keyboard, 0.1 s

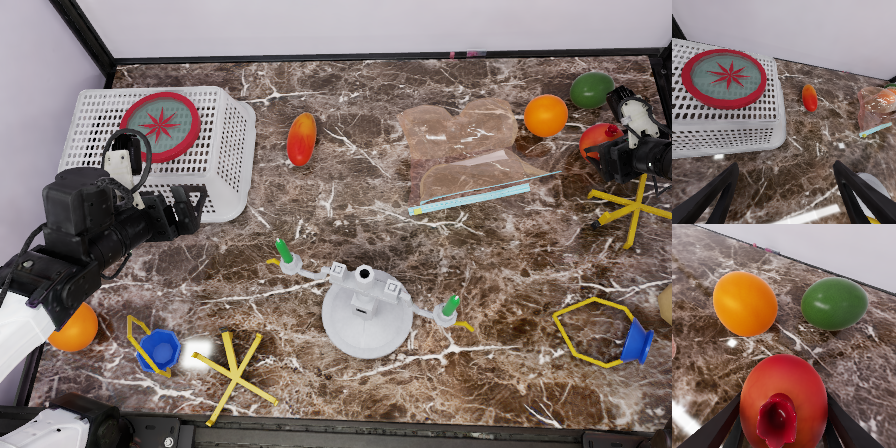R 415 813 502, -33 69 65, 89 1 45, 62. L -291 671 356, 29 61 74, 94 -31 -11, 95. Camera 850, -7 91 41, 100 7 0

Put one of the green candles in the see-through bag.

R> x11
